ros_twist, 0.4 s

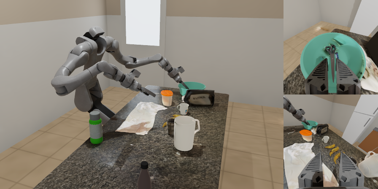R 458 -93 225, 61 54 -58, 75 -63 21, 79. L 587 606 71, 59 34 -73, 49 -87 0, 34. Camera 970 -1665 829, -32 88 -34, 94 34 0

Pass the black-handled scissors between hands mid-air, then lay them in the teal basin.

right_twist: {linear: {x: 0.000, y: 0.000, z: 0.000}, angular: {x: 0.00, y: 0.00, z: 0.00}}
right_gripper: {position: 0.080}
left_twist: {linear: {x: -0.040, y: -0.021, z: 0.178}, angular: {x: 0.12, y: -0.20, z: 0.02}}
left_gripper: {position: 0.036}
